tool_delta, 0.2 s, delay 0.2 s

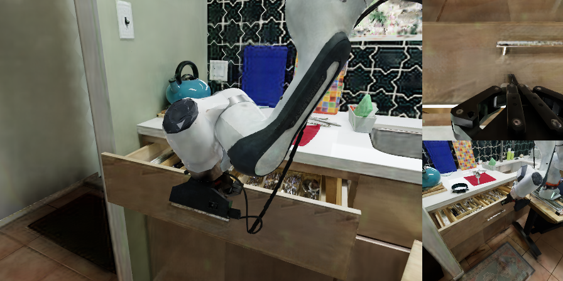R 40 376 612, 26 79 55, -90 -1 44, 0. Camera 298, 0 34 94, 100 0 0

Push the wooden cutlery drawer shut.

R423498552500498498500
